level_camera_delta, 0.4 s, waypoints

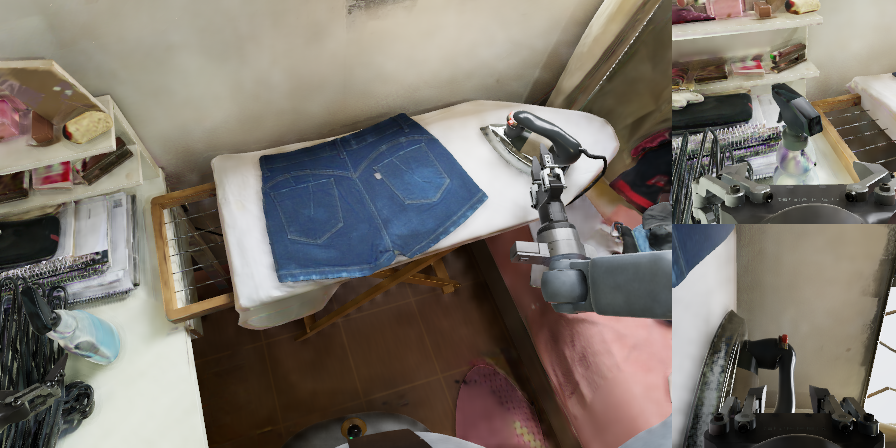R 430 798 541, 2 2 100, -5 -100 2, 43. L -484 743 123, 0 53 85, 100 0 0, 103. Camera 891, 0 90 43, 100 0 0

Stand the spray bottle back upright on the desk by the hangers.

done
